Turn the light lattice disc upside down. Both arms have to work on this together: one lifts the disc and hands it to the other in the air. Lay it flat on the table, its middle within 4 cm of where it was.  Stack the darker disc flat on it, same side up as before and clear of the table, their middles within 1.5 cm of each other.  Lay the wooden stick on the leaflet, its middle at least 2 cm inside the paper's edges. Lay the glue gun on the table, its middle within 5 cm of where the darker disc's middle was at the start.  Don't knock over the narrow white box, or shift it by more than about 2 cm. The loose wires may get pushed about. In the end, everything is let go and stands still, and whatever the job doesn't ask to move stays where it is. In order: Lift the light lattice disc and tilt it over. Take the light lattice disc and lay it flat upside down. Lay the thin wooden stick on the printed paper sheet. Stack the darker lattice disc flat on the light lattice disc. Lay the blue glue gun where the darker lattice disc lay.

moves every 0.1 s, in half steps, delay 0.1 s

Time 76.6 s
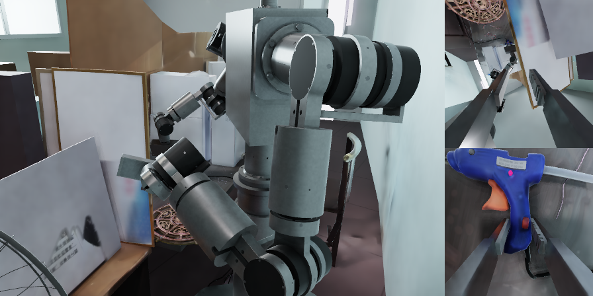C520 R430677654504594534599499490027e483575628 L450591459476527593406470484026e517591352 E500556

R500504500500500500519
R498502500500500500519
R498500500500500500511
hold
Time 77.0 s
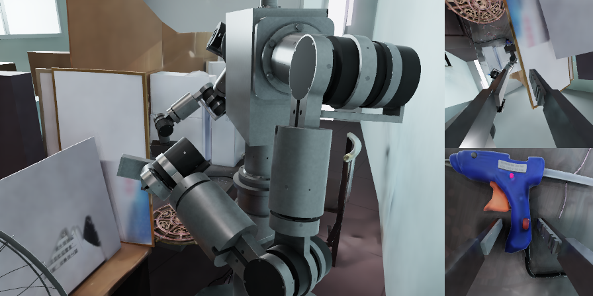C520 R430677654504594535599499490046e482575627 L450591459476527593406470484026e517591352 E500556

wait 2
R501488496
R499476492
R497474491
R499474492
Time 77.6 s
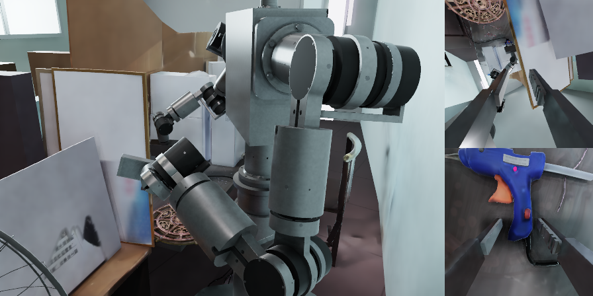C520 R429675651504594534600499491046e483575628 L450591459476527593406470484026e517591352 E500556

R499474492
R499474492
R499478494
R500488498
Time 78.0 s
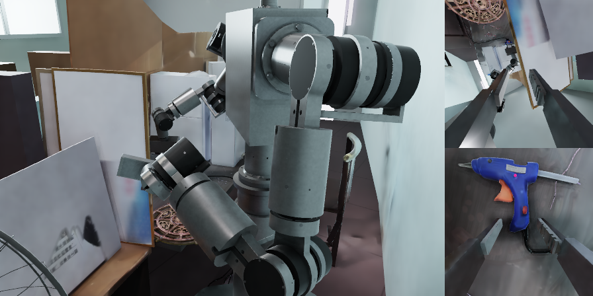C520 R429670649504594534600499491046e484573631 L450591459476527593406470484026e517591352 E500556

hold
hold
hold
R505498495e504502501
R518492479498498498500e516504503
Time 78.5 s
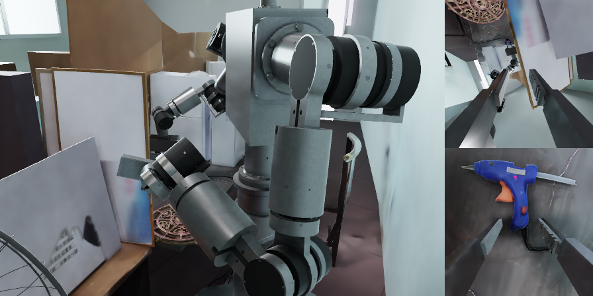C520 R429668649504594534600499491046e485573631 L450591459476527593406470484026e517591352 E500556

R535480461497496495500e529506507
R547466453497498495500e541508511
R550452456e549508510
R551440464e553506511
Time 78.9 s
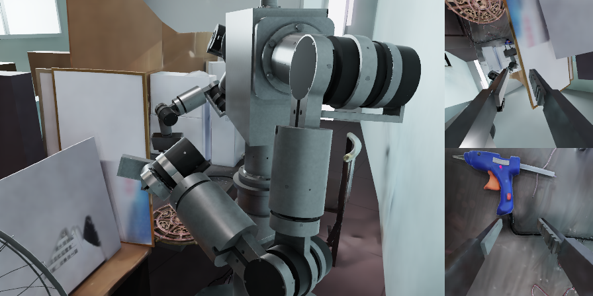C520 R436662641505594532600497492046e492574633 L450591459476527593406470484026e517591351 E500556

R549434476502500502500e553502513
R544436489504502503500e547500512
R535446496504502503500e537498508
R522466500e524498504
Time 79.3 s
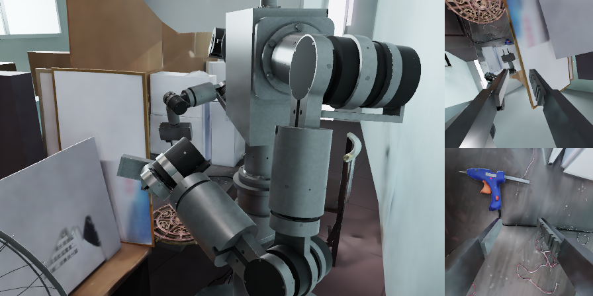C520 R446649637504594534600499491046e501574636 L450591459476526593406470484026e517591351 E500556

R508488501e510500502
hold
hold
hold
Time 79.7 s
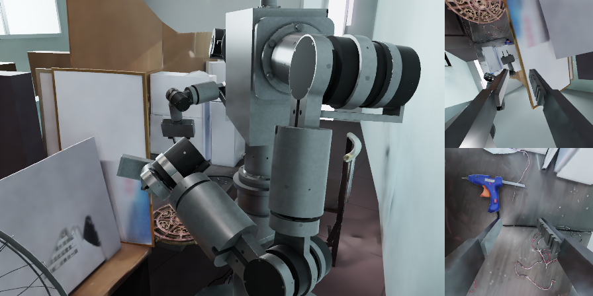C520 R448646637504594535600499491046e504574636 L450591459476526593406470484026e517591352 E500556

hold
hold
hold
hold
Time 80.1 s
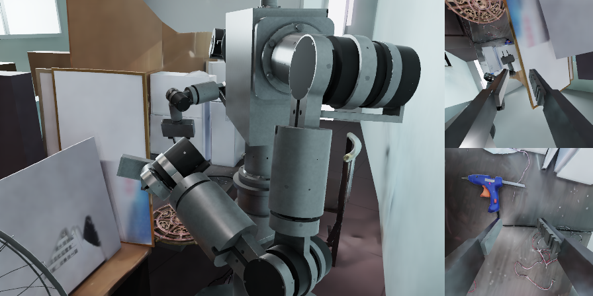C520 R448646637504594535600499491046e504574636 L450591459476526593406470484026e517591352 E500556

hold
hold
hold
hold
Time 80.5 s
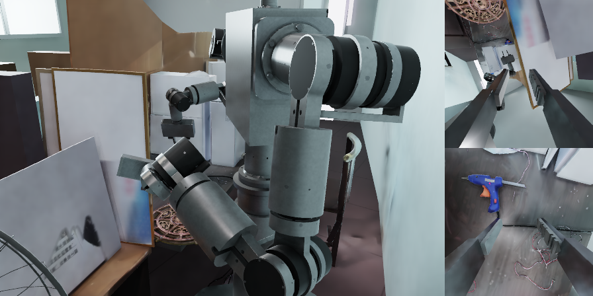C520 R448646637504594535600499491046e504574636 L450591459476526593406470484026e517591352 E500556

hold
hold
hold
hold
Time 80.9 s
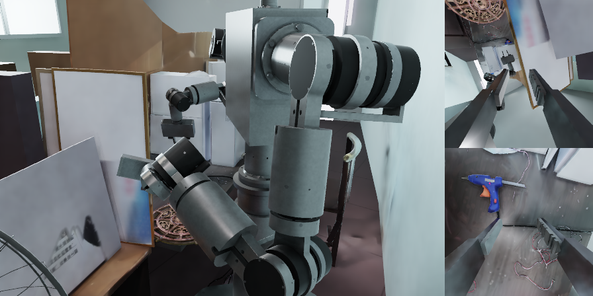C520 R448646637504594535600499491046e504574636 L450591459476526593406470484026e517591352 E500556

done
